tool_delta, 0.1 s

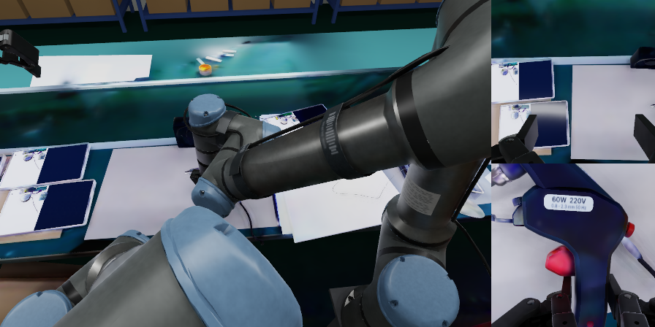R -78 668 458, 1 100 0, 97 -1 -22, 33. L -421 282 460, -6 86 50, 100 2 9, 87. Camera 727, 0 75 66, 100 0 0

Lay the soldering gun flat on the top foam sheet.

R500498483501500500476 L500500500500500500501
